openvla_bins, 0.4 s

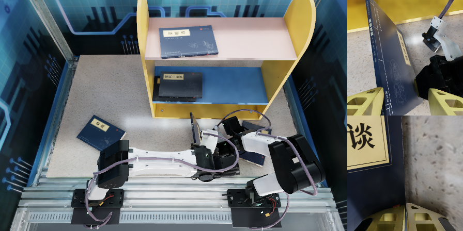R 136 174 978, -66 40 63, 75 30 59, 0. L 110 124 862, 7 -27 96, 98 19 -2, 44. Camera 945, -1 -50 -86

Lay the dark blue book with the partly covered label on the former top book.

128 128 128 128 128 128 2 128 127 127 129 127 128 120
